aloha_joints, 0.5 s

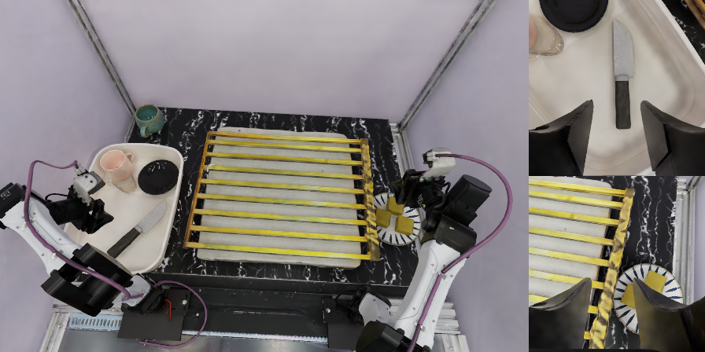R joints -31 61 67 -39 -35 -20, 300 -380 301, 89 14 -43, 16 -99 1, 43. L joints 55 82 79 -88 46 94, 206 443 214, 58 -42 -69, -60 -80 -2, 53. Camera -88 -7 985, 49 1 -87, 5 -100 2
[0.968, 1.437, 1.375, -1.536, 0.797, 1.634, 0.61, -0.538, 1.062, 1.176, -0.679, -0.617, -0.349, 0.50]

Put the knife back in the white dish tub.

done
